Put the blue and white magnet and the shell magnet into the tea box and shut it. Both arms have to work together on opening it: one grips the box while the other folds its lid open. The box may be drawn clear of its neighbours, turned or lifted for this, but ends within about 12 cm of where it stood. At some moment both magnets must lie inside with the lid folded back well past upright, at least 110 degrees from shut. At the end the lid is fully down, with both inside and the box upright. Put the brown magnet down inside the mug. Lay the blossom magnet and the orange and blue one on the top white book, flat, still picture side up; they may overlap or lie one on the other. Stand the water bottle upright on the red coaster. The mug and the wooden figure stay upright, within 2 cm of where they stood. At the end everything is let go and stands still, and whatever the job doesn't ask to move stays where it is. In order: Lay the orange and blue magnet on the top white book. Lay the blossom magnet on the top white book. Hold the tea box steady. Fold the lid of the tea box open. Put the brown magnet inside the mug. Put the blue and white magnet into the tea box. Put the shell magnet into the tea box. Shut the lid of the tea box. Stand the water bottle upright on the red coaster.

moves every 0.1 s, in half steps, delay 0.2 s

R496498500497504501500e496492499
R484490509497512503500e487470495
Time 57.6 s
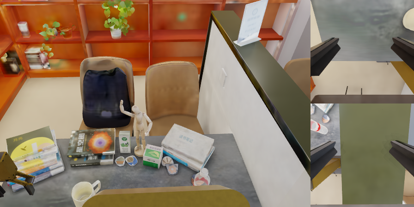C541 R632642354498596528600500506092e686589319 L378709362502600502600498506092e342662332

R469484518492522503500e474444496
R454480531489530502500e451420505
R436484548487534499500e428404519
R421494566488536498500e404402538
R409510581490536494500e382412555
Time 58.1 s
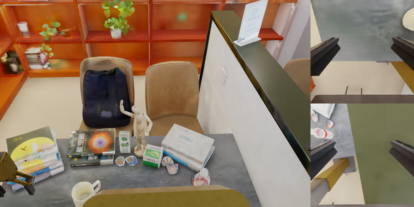C541 R623639360497598522599506486092e678578321 L378709362502600502600498506092e342662332

R400530588492530493500e369428567
R397546584495524492500e367452573
R405554573497518492500e377474568
R422552553498510493500e400490554
R452536529500504494500e438498534
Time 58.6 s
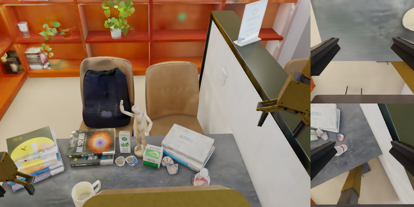C541 R597644382504599515590503457092e651561334 L378709362502600502600498506092e342662332

R482516508e473500513
R494504498
hold
hold
hold
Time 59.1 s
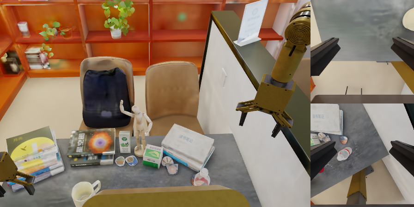C541 R588650388507599514588501453092e639560341 L378709362502600502600498506092e342662332

hold
R493508506e492502505
R478540524497502501500e474510522
R461586545496504500500e449522543
R452628559494506498500e425538561
R446666563495504496500e408556572
R446698561496502494500e396574576
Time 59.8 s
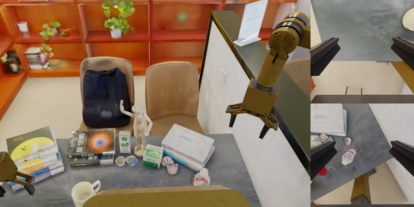C541 R580665398506599513587502450092e629566349 L378709362502600502600498506092e342662332

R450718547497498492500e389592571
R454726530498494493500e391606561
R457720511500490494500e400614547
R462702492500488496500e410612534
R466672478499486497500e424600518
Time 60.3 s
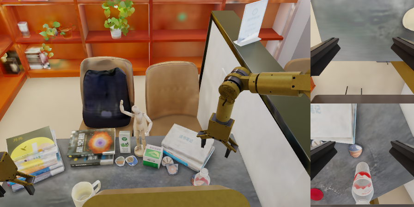C541 R566714411508599514588500452092e606584364 L378709362502600502600498506092e342662332

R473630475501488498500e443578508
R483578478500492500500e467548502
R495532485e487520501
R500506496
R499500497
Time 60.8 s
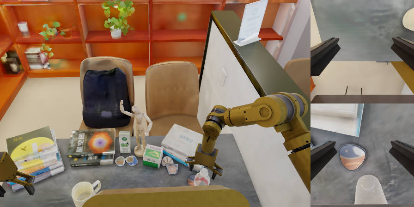C541 R559747408507598516591500459092e591604368 L378709362502600502600498506092e342662332

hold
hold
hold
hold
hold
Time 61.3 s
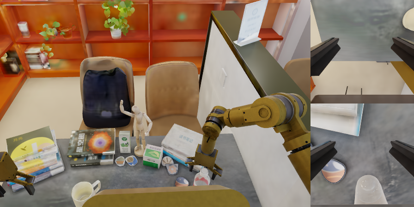C541 R559748408507598516591500460092e591605368 L378709362502600502600498506092e342662332

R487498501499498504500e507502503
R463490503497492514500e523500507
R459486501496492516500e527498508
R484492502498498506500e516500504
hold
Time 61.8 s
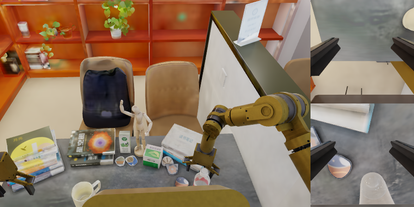C541 R553746409500599515593505464092e592605369 L378709362502600502600498506092e342662332

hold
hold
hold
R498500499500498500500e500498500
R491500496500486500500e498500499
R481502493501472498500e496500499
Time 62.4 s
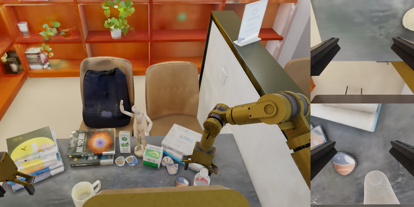C541 R552746409499599515593506465092e594605369 L378709362502600502600498506092e342662332

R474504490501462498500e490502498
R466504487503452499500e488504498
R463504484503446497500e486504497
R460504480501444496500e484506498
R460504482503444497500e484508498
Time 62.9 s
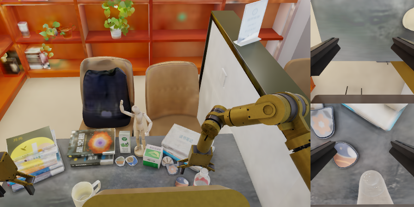C541 R546746407496599515600504498092e592605369 L378709362502600502600498506092e342662332

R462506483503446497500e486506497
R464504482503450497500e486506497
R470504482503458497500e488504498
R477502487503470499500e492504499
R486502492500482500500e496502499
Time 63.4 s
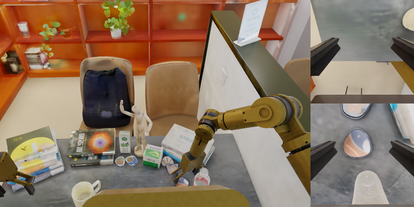C541 R537747403492599514588500548092e589607368 L378709362502600502600498506092e342662332

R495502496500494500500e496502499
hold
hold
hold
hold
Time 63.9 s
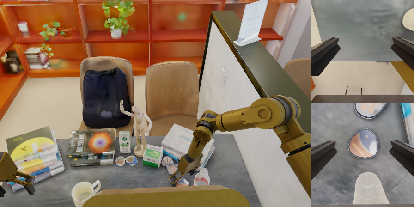C541 R534748401490598514582500557092e588608368 L378709362502600502600498506092e342662332

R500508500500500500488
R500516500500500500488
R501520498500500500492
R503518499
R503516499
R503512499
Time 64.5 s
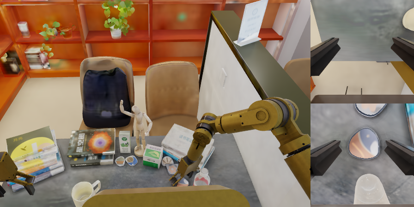C541 R534751401490598514582500557079e587610368 L378709362502600502600498506092e342662332

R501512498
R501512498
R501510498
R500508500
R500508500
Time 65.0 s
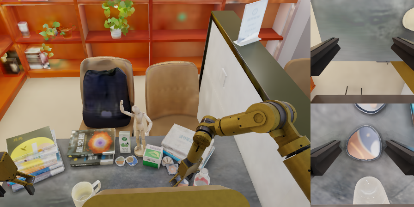C541 R534754401490598514582500557079e587612369 L378709362502600502600498506092e342662332

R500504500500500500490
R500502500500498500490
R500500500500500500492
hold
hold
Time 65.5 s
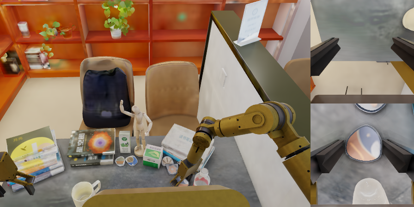C541 R534755401490598514582500558069e587613369 L378709362502600502600498506092e342662332

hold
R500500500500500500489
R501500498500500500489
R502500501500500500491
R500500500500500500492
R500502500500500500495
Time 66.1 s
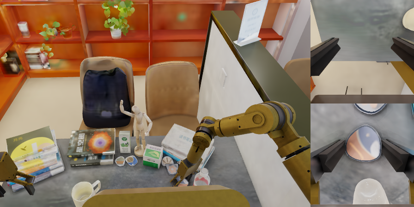C541 R534754401490598514582500557065e587613369 L378709362502600502600498506092e342662332

hold
hold
R501490498498500499506
R501476498
R502476501
R499488502
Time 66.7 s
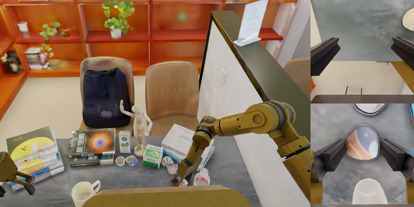C541 R534753401490599514582500558059e587612369 L378709362502600502600498506092e342662332

hold
hold
hold
R500490500500500500521
R500480500500500500521
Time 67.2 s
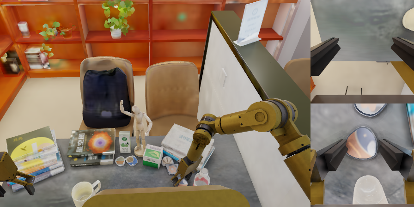C541 R534751401490598514582500558059e587610368 L378709362502600502600498506092e342662332

R499486502502500501514
R499496502
hold
hold
hold
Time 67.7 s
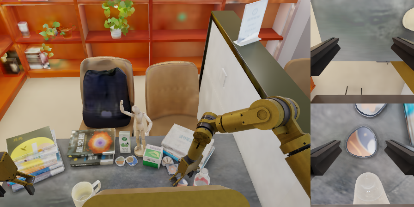C541 R534749401490598514582500558079e588608368 L378709362502600502600498506092e342662332

R497508501
R496514500
R496518499
R496518499
R496516499
R499510497
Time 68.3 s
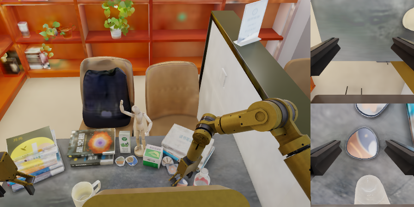C541 R533751401490598514582500557079e587610368 L378709362502600502600498506092e342662332

R501510498
R500512500
R501510498
R501508498
R500508500
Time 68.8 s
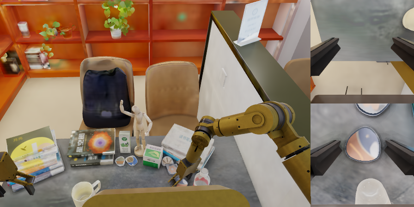C541 R533754401490598514582500557079e586613368 L378709362502600502600498506092e342662332

R501506498500498500490
R501502498500498500490
R500502500498500499493
hold
hold
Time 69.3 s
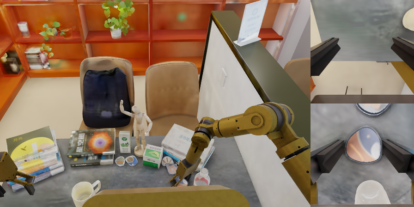C541 R533755401490598514581500558069e586614368 L378709362502600502600498506092e342662332

hold
R501500498500500500489
R501500498500500500489
R500500500500500500491
R502500501501500498491
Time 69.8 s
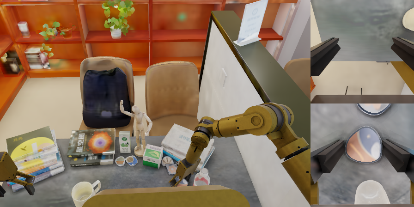C541 R532755401490598514581500558068e586614368 L378709362502600502600498506092e342662332

R501500498500500500491
R501488498
R500476500
R499478502
R499488504
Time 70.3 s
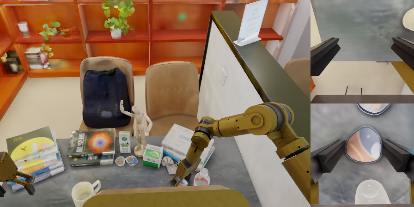C541 R533754401490598514581500558067e586613368 L378709362502600502600498506092e342662332

R499496502
hold
hold
R484456541505510504490e504484500
R454374609509528516490e520458499
R446350618509530521490e524452499
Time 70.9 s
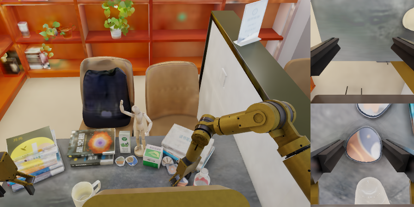C541 R532749403490598515583500556067e587610368 L378709362502600502600498506092e342662332

R474418563506516511490e513474499
R494480515
hold
hold
hold
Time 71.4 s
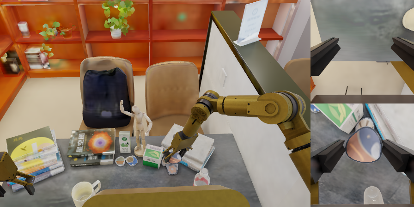C541 R525730419483596521590506544067e591604368 L378709362502600502600498506092e342662332

R553498546501510496490e521508508
R658494623504526491490e560518517
R683494631504530491490e566520517
R600498564502518494490e535512509
R521500512
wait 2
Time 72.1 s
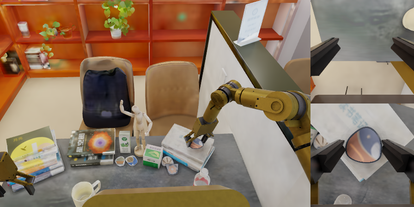C541 R553728439492596526596500529067e600607371 L378709362502600502600498506092e342662332

hold
R500510500
R501518503
R502518501
R501514498
R501514498e507518505
